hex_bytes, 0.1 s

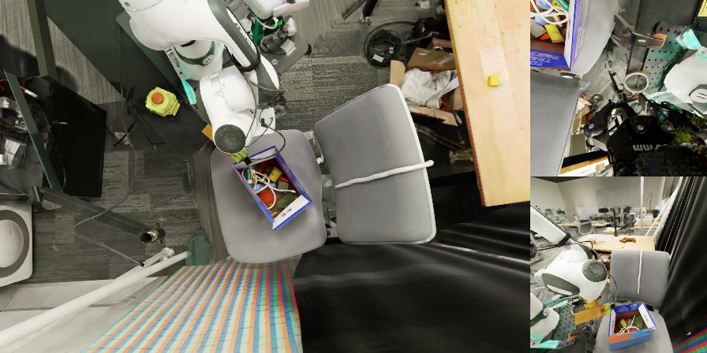R -49 969 305, 9 87 48, -72 -28 63, 33. Camera 942, 0 100 9, 100 0 0

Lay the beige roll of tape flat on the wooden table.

8038028268008008009F6
